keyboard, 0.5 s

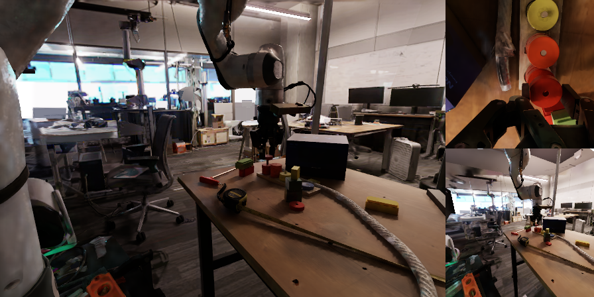R 148 192 745, 0 100 -1, -84 0 -54, 36. Camera 269, 0 22 98, 100 2 0

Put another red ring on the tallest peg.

> f2 x36
